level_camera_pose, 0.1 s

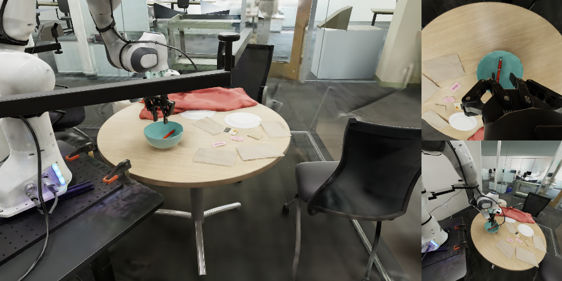R -209 511 1084, -2 100 -2, -89 -1 45, 46. Camera 632, 0 49 87, 100 0 0
R448628521498600498411499545046

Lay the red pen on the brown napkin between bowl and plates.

R449630524499600500411499546046
